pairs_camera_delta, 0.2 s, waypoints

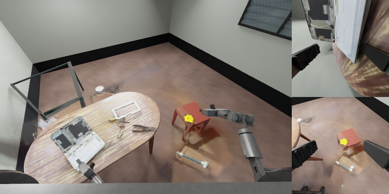R 501 110 1038, -2 -2 100, 100 -1 2, 96. L -457 486 907, -75 -15 64, 29 79 53, 93. Base. Camera 1040, -1 -69 -72

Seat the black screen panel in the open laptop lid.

R: position x=+0 y=+0 z=+0 | L: position x=-2 y=-1 z=+1 rotation rx=+0.1 ry=+0.0 rz=+0.3 grip=+1 | base forward=+0 left=+0 turn_left=+0.0
